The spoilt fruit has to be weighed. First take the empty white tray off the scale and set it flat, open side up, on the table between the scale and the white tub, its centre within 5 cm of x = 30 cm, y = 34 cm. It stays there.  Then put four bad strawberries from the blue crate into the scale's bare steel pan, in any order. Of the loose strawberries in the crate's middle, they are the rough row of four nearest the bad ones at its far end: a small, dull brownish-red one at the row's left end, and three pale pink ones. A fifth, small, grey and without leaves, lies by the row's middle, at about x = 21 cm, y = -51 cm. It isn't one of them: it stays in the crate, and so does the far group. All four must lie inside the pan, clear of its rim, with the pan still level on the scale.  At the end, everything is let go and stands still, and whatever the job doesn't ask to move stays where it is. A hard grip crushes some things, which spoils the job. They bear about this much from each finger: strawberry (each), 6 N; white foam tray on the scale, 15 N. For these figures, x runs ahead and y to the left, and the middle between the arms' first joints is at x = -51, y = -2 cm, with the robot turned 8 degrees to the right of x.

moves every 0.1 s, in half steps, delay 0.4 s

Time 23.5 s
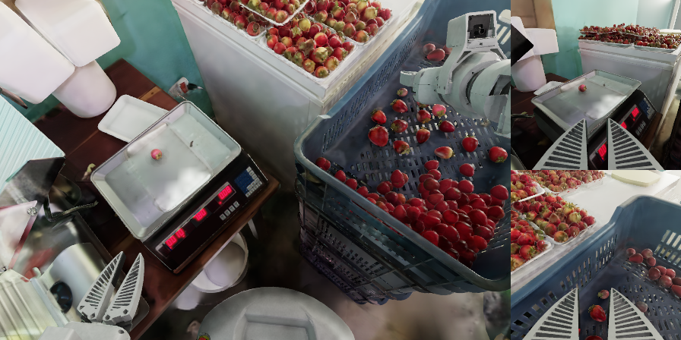C565 R573630364506572569600494497041e580593234 L429637271507542591600502492027e396573117

R511528520
R503516510
R501504506
R500500503
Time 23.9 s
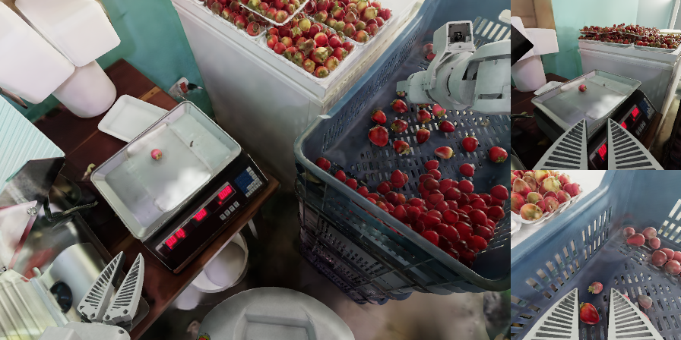C565 R577646369509579560600494493041e576587242 L429637271507542591600502492027e396573117

R502500504
R502498504
hold
hold
